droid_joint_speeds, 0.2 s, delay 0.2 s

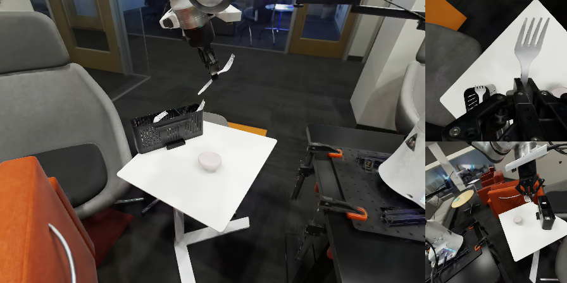R joints -7 21 -7 -112 -21 120 -33, 529 -204 266, -25 -30 -92, -53 84 -13, 9. Camera 409 478 536, 13 -79 -60, -98 -19 3

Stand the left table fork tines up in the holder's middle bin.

[0.05, 0.61, -0.01, 0.93, -0.17, -0.50, -0.35, 1.00]
